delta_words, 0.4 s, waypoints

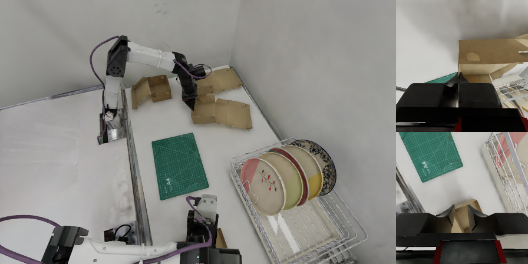R 14 667 67, 10 73 68, 99 -1 -13, 35. L -28 740 624, 19 98 0, 98 -19 -3, 2. Camera 825, 0 84 54, 100 0 0

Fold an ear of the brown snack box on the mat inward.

R right 0 tipaway 0 open 1 L left 24 up 83 near 30 tipnear 1 cw 16 tipright 2 close 2
